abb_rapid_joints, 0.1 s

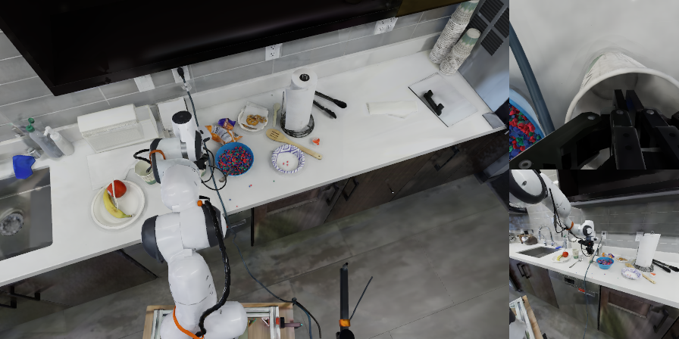R joints 10 25 -1 -101 0 127 20, 652 99 86, 0 0 -100, 21 98 0, 7. Camera -52 -147 1360, 47 -1 -88, -1 -100 0
MoveAbsJ [9.7,25.1,-1.2,-100.8,0.5,127.4,19.7], vmax, fine, tool0;
g_MoveTo 7.2;

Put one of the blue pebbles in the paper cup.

g_MoveTo 21.0;
